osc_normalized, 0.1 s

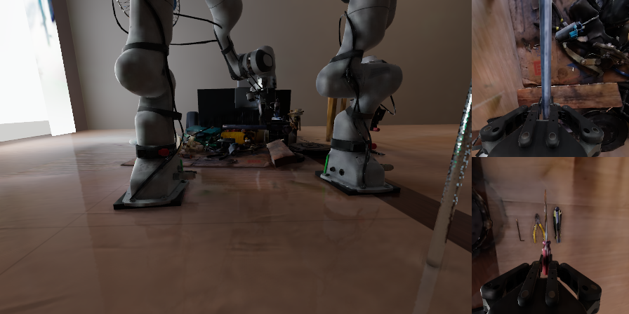R 325 -698 143, -5 -21 -98, -8 -97 21, 16. L 290 -118 156, -8 -6 -99, 96 -29 -6, 21. Camera -664 160 245, 97 -12 -23, -12 -99 0

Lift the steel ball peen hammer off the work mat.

[0.003, -0.045, 0.001, 0.002, -0.002, 0.008, 0.99, 0.026, -0.077, 0.047, -0.023, -0.013, 0.016, 0.99]
